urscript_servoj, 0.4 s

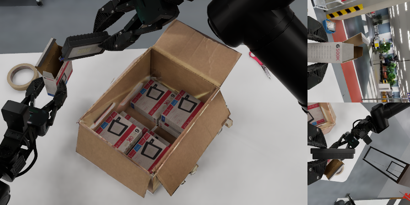R joints -74 -27 48 -88 -9 29 76, 555 36 391, 9 74 -67, 90 22 37, 22. L joints -33 46 -57 -82 44 -10 12, 645 202 135, 93 -34 -16, -36 -92 -16, 37. Camera 156 -13 838, 48 -7 -88, -14 -99 0
servoj([-1.2933, -0.4682, 0.8337, -1.5334, -0.1632, 0.5092, 1.3332]) # right
rq_move(196) # right
servoj([-0.5771, 0.7992, -1.0001, -1.4262, 0.7681, -0.1814, 0.2026]) # left
rq_move(154) # left

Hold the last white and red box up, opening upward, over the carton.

rq_move(241) # right
servoj([-0.6608, 0.9349, -0.9983, -1.5032, 0.7289, -0.1230, -0.1044]) # left
rq_move(202) # left
